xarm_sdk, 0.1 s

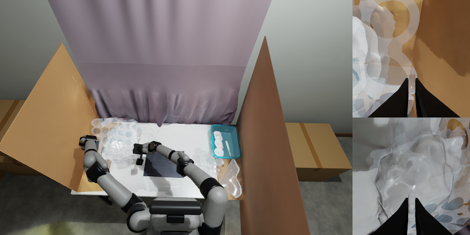R 456 290 127, 21 64 -74, -15 77 62, 8. L 456 587 168, 24 34 -91, -9 94 33, 8. Camera -103 13 1387, 56 -2 -83, 0 -100 2
right.set_servo_cartesian([455.7, 290.0, 126.6, 139.9, 14.9, 179.0])
right.set_gripper_position(79)
left.set_servo_cartesian([455.8, 587.4, 168.1, 160.0, 14.8, -180.0])
left.set_gripper_position(78)

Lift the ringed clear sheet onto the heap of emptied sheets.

right.set_servo_cartesian([455.7, 290.1, 126.7, 139.8, 14.8, 178.9])
right.set_gripper_position(0)
left.set_servo_cartesian([455.9, 587.4, 168.2, 160.0, 14.8, -180.0])
left.set_gripper_position(0)
